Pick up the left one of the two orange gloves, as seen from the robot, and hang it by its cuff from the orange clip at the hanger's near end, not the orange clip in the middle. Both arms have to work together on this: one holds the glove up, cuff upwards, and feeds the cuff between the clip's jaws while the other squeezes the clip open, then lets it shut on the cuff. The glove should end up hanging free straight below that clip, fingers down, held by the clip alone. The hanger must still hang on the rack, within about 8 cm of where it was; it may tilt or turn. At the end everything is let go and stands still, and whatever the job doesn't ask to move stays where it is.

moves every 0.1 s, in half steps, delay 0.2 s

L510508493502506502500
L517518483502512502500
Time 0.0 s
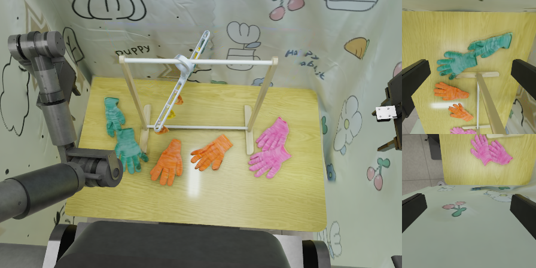C569 R602657312495600498507502600080e579529258 L399716355501600502505498600080e420690297

L526528472502518504500
L530532468504520504500e487540449
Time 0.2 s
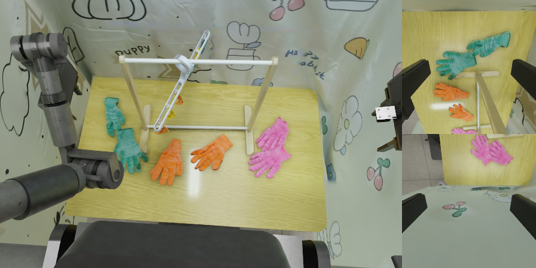C569 R601657312495600498507502600080e579529258 L401716355501600503509497600080e420691296

L542540459504526504500e478548437
L541546455506530508500
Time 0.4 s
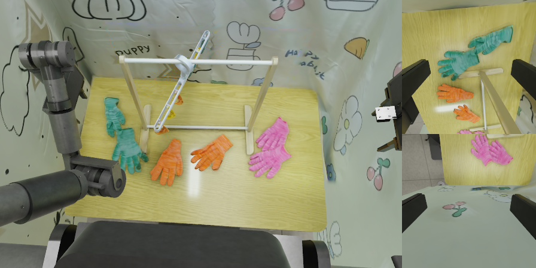C569 R601657312495600498507502600080e579529258 L405718353500600505516495599080e421694292

L551550451506534508500
L555552447506536508500
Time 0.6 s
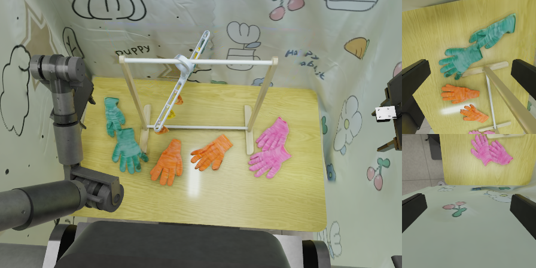C569 R601657312495600498507502600080e579529258 L409722350499600508527493596080e419698285

L557554446506536508500e457544416
L557556446506536508500e439540424
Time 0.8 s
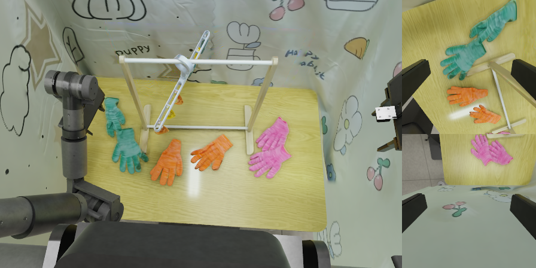C569 R601657312495600498507502600080e579529258 L415727345497599512540490591080e419703277

L547554447509538511500
L551554445507536510500
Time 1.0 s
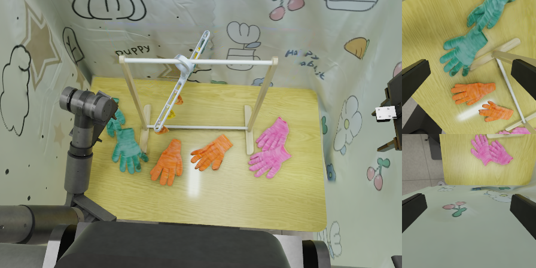C569 R602657312495600498507502600080e579529258 L423732341497599516552488584080e416707269

L553554445507536510500
L553552447507538510500e443516447
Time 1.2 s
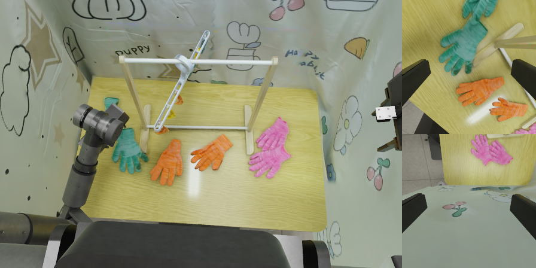C569 R602657312495600498507502600080e579529258 L429737336496598521564486576080e412710261

L551552449506538508500e438512462
L546550457509538510500
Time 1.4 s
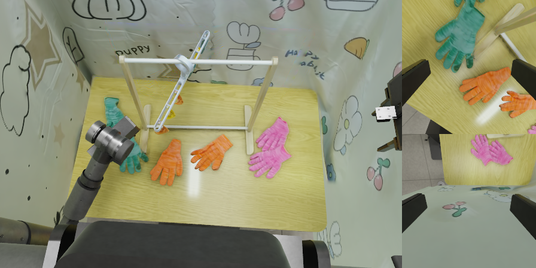C569 R602657312495600498507502600080e579529258 L436742332497597525574486565080e408712255

L544548465507536510500
L542546473507536510500
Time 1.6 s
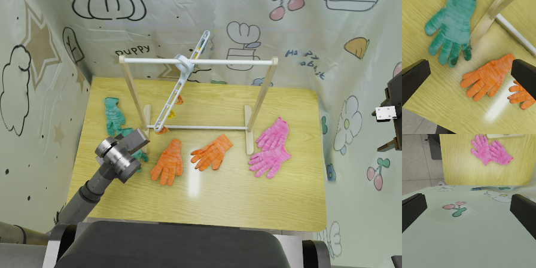C569 R602657312495600498507502600080e579529258 L443746328499596529583485553080e402713251

L539542488509536510500
L538540496509536510500
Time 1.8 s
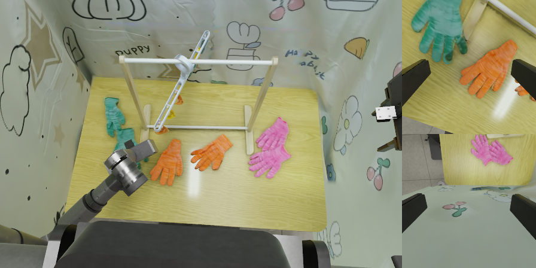C569 R602657312495600498507502600080e579529258 L450752324501594533592486537080e398713249

L535538508509536510500e499500490
L531536516509536510500e505502488
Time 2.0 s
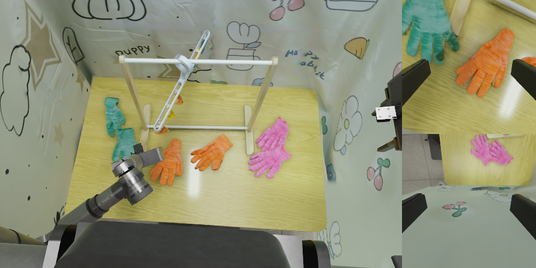C569 R602657312495600498507502600080e579529258 L454755324502594535596488527080e397713248

L533534518508534508500
L531532522508534508500
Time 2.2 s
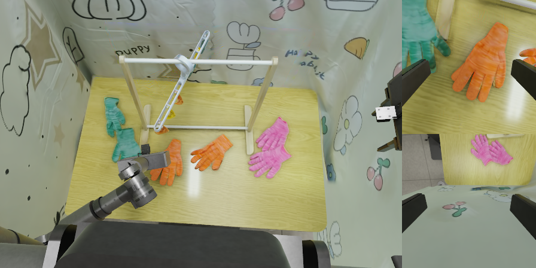C569 R602657312495600498507502600080e579529258 L458759326504592539599491511080e396713248

L527530522508532508500e502500504
L523526523508530508500e514500493
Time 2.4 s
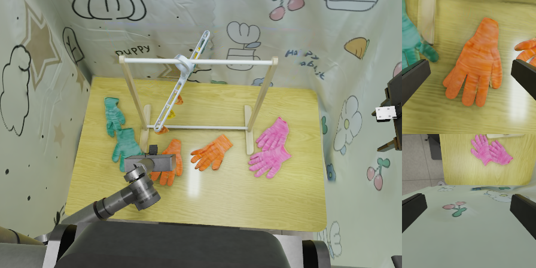C569 R602657312495600498507502600080e579529258 L463762327508591541600492498080e396713249

L521524513504522506500
L515520511504516506500
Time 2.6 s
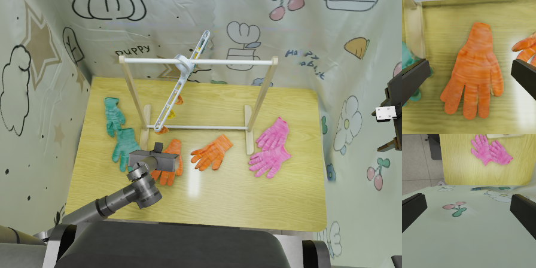C569 R602657312495600498507502600080e579529258 L466765331511589544599496484080e395713251

L507514512504512504500e511502489
L504510506502510504500e519502479
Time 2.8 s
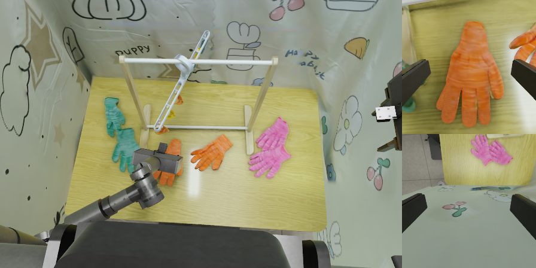C569 R602657312495600498507502600080e579529258 L469767332513589544597498477080e396713251

L502508498
L498504498
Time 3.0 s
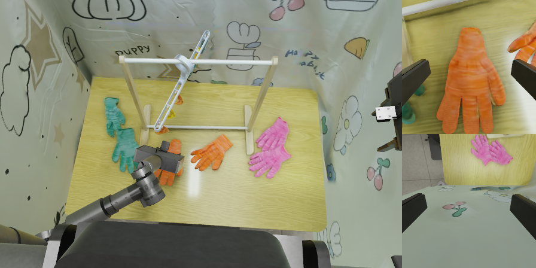C569 R602657312495600498507502600080e579529258 L470768334514588545596500471080e397713251

L494504498
L494502498
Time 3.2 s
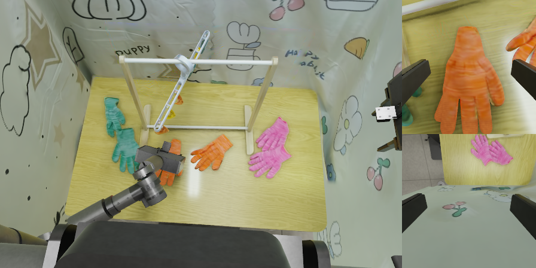C569 R602657312495600498507502600080e579529258 L471769333514588545596500470080e398713250

L494502498
L496502500
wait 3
L502508506
L503514512
L501520520
